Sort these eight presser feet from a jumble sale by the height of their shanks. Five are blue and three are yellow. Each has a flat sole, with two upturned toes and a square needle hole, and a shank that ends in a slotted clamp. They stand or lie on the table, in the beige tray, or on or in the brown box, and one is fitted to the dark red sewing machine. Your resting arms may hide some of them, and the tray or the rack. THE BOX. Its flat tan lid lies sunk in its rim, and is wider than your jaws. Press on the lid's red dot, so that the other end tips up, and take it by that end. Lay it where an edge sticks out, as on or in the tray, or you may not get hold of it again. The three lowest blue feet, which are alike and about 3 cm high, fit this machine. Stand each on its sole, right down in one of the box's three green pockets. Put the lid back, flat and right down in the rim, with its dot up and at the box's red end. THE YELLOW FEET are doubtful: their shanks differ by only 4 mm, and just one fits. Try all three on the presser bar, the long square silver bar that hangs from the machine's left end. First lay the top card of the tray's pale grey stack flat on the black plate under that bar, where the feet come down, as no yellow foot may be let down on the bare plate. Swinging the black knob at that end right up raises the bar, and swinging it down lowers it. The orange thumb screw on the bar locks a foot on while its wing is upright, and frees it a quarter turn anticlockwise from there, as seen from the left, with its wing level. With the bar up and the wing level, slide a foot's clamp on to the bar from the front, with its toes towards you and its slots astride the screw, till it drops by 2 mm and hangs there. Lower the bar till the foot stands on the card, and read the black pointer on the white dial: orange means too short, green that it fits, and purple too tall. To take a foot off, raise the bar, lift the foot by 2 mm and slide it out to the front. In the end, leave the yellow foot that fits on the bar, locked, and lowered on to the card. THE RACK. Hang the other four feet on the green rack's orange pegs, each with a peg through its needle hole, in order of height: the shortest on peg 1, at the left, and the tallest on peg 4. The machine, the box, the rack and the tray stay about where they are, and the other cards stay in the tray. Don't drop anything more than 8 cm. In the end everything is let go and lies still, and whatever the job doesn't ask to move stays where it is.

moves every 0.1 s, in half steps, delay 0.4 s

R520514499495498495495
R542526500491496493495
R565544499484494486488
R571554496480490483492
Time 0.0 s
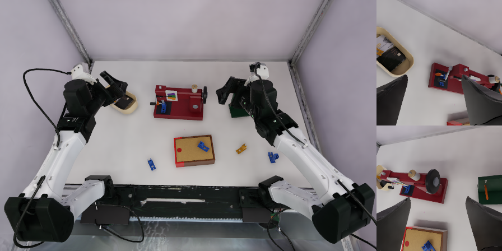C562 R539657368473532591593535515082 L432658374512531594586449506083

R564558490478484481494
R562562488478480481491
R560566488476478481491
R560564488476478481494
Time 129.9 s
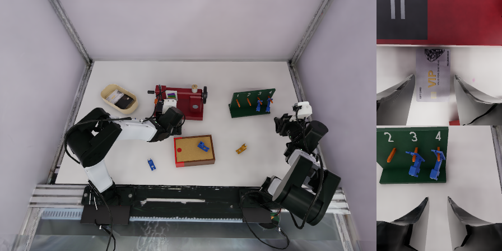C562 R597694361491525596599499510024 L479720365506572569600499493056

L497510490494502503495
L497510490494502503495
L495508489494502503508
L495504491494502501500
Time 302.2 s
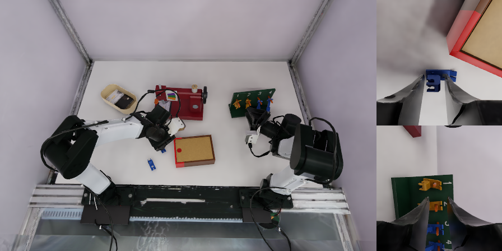C562 R562693368423513562502403523024 L470719340528594517550501414029

L502452502
L500466500
L500478500
L502478502
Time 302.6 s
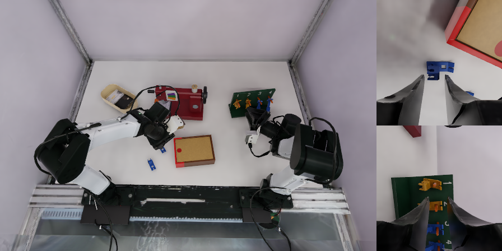C562 R562693368423513562502403523024 L470712340529594518550501414029

L505478505
L505478507
L505480507
L505484505
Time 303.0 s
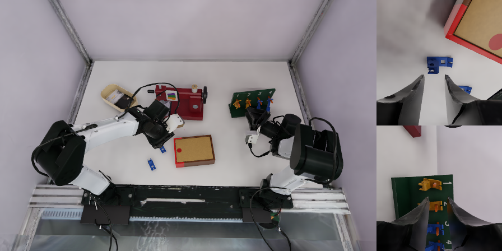C562 R562693368423513562502403523024 L469710340528595516550500414029

L502492502
hold
hold
hold
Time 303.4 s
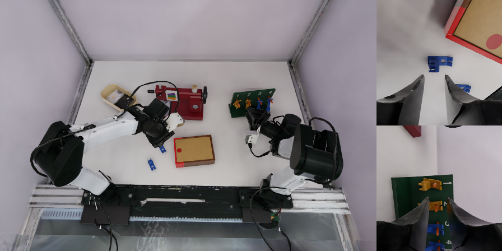C562 R562693368423513562502403523024 L470708340529594518550501414029

R493500495487502504500 L519486494503506492492
R485500490477506509500 L538470489506512487492
R480502483464508515500 L561456478509520477482
R475504478455510520500 L580446473512526469487
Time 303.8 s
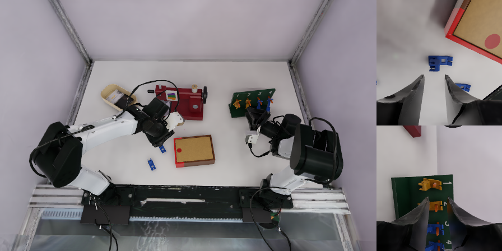C562 R562693368423513562502403523024 L470707340529594518550501414029

R479514479455510518500 L570458475510524471492
R479522477449512521500 L576470474511526467492
R479522477444514523500 L583480471511528463493
R475520474440514526500 L585496465511530463500
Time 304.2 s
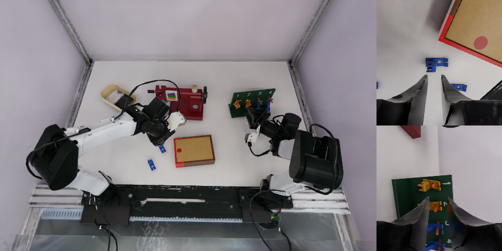C562 R560691366424515563506405530024 L475703338536591518545500410008

R473514474438514528500 L579510456509530465500
R475512476438516528500 L552514471505522475500
R475506478438516528500 L534510486504514482500
R475504476438516526500 L523502497504508486500
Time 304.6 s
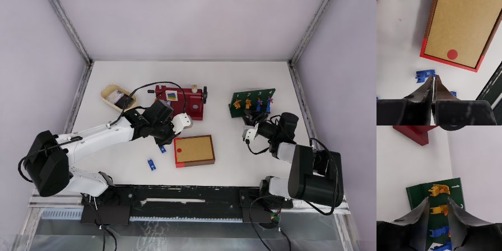C562 R557693363425522563516414549024 L486697334552584518533499406000

R475504474438516526500 L516504498503506490500
R473502474438516526500 L511508495503504494500
R473504472438516526500 L507510495
R473500472438516526500 L505510495
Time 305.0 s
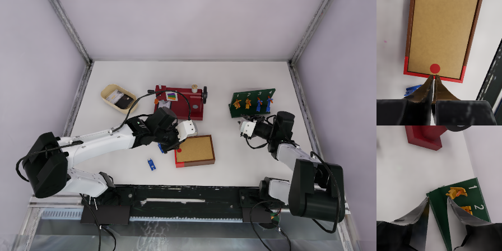C562 R554695359426529560529433568024 L491699331560579515526498403000

R473498472440516526500 L503504496
R471494474442516526504
R470494472442516526500
R469492474442516524500
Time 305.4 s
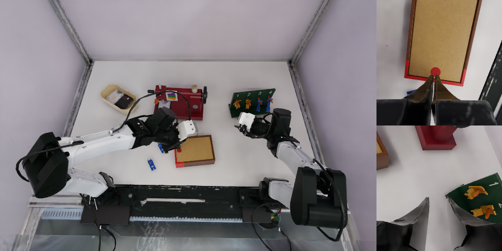C562 R550696356426537556540458581024 L492699331561578515525499403000

R469492474442516524500
R469492474442514524500
R469494474442514524500
R470492472442514524500
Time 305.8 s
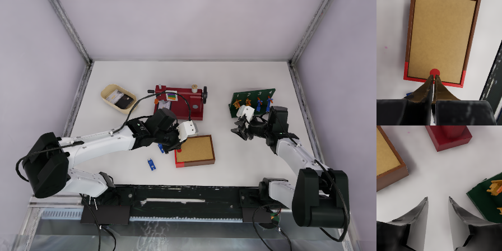C562 R546697351425543550549486586027 L492699330562577515524499403000

R468490471444514527500
R466488471444514527500
R463486473444512529500
R461482473446512529500
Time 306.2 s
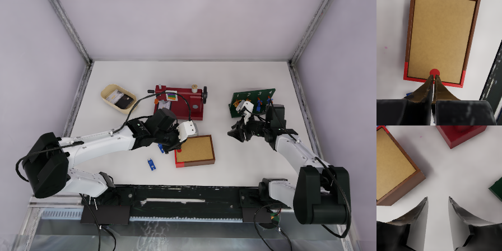C562 R543698348424547544556514582027 L492699330562577515524499403000

R461480473446510529500
R459478472447510531500
R459478472445510531500
R459478472445510531500
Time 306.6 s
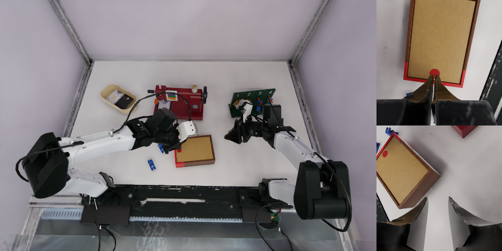C562 R540699344422550538560541569027 L492699330562577515524499403000

R459476472447510531500
R459478472447510531500
R461478473449508531500
R469482478462504525500
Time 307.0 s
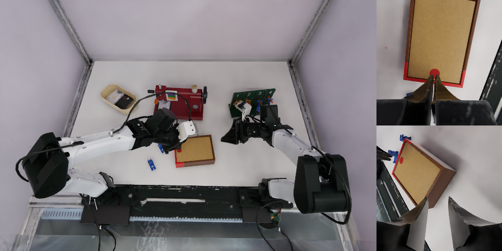C562 R536700340419550531558563551027 L492699330562577515524499403000

R471486476465504523500
R473488478471504520500
R473488476471502520500
R476488481475500519500
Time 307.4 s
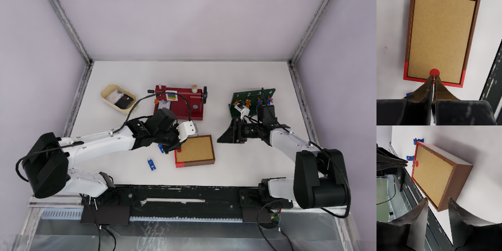C562 R532698337415547525553580530027 L492699330562577515524499403000

R478488483475500519500
R476488481475502519500
R477488479478500517500
R480488483484498514500
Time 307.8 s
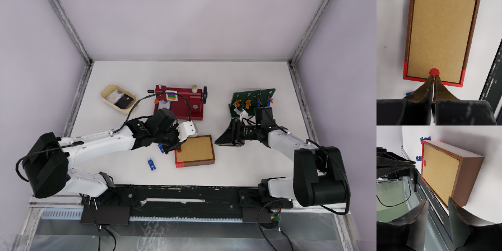C562 R530698335413544522548586516027 L492699330562577515524499403000

R485486490492498511500
R489488492497496510500
R489490490499494508500
R491490491499494506500
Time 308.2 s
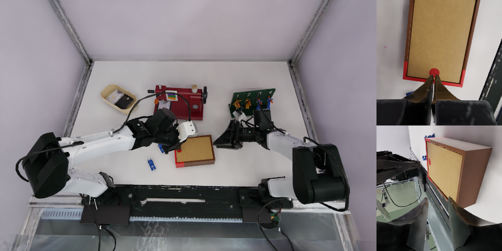C562 R528698333412542520544590504027 L492699330562577515524499403000

R491490491501494506500
R493492493501494504500
R495494495
R496496497
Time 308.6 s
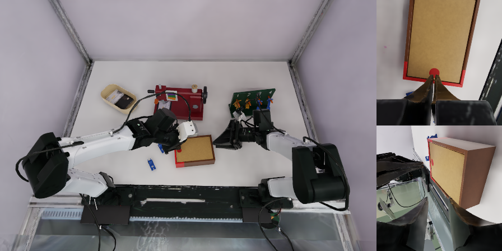C562 R527698333411541520542591502027 L492699330562577515524499403000

hold
hold
hold
hold
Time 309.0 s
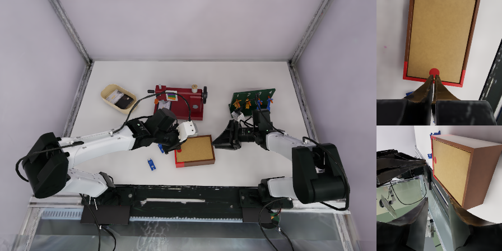C562 R526697332410539518540591503027 L492699330562577515524499403000

L500518500
L500530500
L502532502
L509528507
L515526512
L513526510
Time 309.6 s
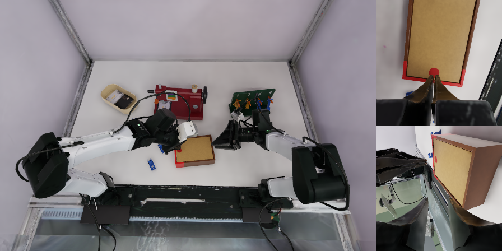C562 R526697332410539518540591504027 L491701329561578514524498403000

L511526508
L511522508
L513518510
L511520510
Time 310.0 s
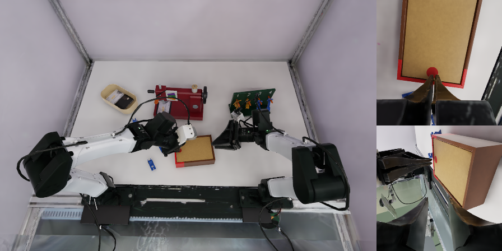C562 R526697332410539518540591504027 L491705329561578514524498403000

L509522509
L509520507
L505518507
L505514507
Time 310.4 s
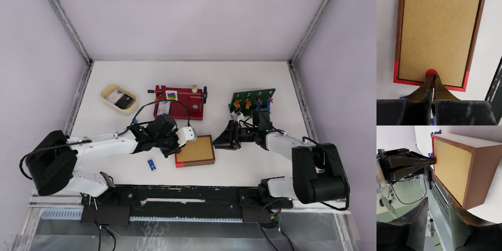C562 R526697332410539518540591504027 L491707329561578514524499403000

L505512505
L505512505
L505512505
L505510505
